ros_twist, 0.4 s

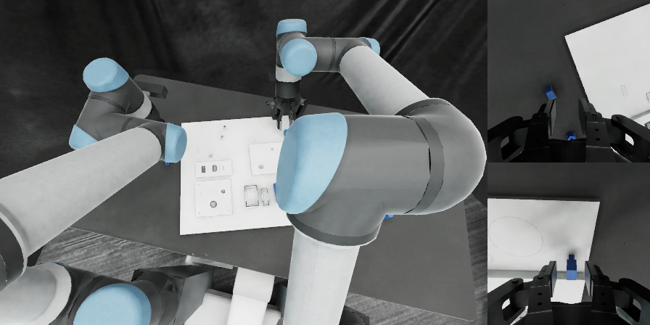R 587 -37 49, -47 -14 -87, 29 -96 -1, 31. L 462 338 81, 9 -10 -99, -9 -99 9, 26. Camera 143 26 758, 37 7 -93, 18 -98 0

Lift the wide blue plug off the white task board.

right_twist: {linear: {x: -0.002, y: -0.001, z: -0.010}, angular: {x: 0.00, y: 0.00, z: 0.00}}
right_gripper: {position: 0.031}
left_twist: {linear: {x: 0.000, y: 0.000, z: 0.000}, angular: {x: 0.00, y: 0.00, z: 0.00}}
left_gripper: {position: 0.026}
